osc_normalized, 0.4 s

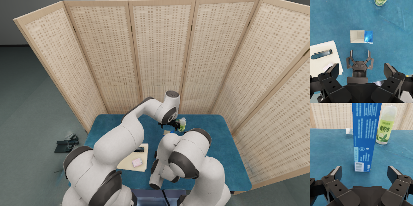R 362 -60 74, 89 -22 -39, -20 -98 10, 85. L 395 -73 361, 0 0 -100, -20 -98 0, 85. Camera -101 -14 1144, 68 5 -73, 5 -100 -2

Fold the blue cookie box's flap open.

[0.001, -0.009, 0.007, 0.000, 0.000, 0.000, -0.99, 0.000, 0.000, 0.000, 0.000, 0.000, 0.000, -1.00]
